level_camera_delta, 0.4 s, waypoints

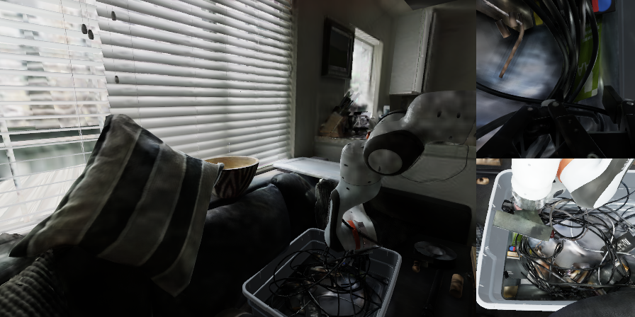R 504 699 863, 24 97 10, 78 -25 58, 44. Camera 415, -1 21 98, 100 3 0

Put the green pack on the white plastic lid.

R504519506501500499501
